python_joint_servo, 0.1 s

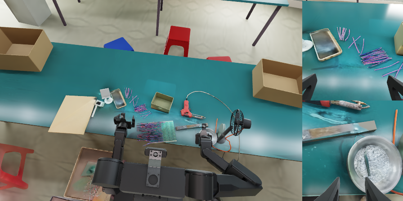R joints -14 59 46 -127 -38 -54 64, 352 -319 101, 56 -12 -82, 0 -99 14, 35. L joints -2 -4 2 114 6 0 -43, 438 225 116, 93 -2 -37, -1 -100 2, 99. Camera -102 18 1269, 52 3 -86, 10 -99 2
right.servo_j([-0.249, 1.029, 0.797, -2.213, -0.664, -0.939, 1.111])
right.gripper.move(0.035)
left.servo_j([-0.042, -0.071, 0.033, 1.985, 0.106, 0.001, -0.756])
left.gripper.move(0.099)

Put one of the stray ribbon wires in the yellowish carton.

right.servo_j([-0.251, 1.034, 0.798, -2.225, -0.665, -0.935, 1.116])
